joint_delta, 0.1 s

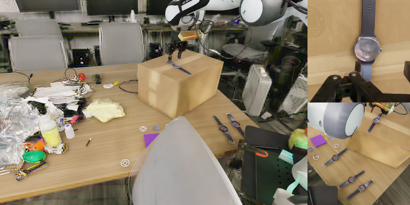R joints -28 52 -13 -63 11 122 -9, 651 -470 302, 12 -6 -99, 50 87 1, 60. Camera 309 544 700, 35 -76 -55, -90 -43 3

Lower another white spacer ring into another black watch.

R499502498503500500500500
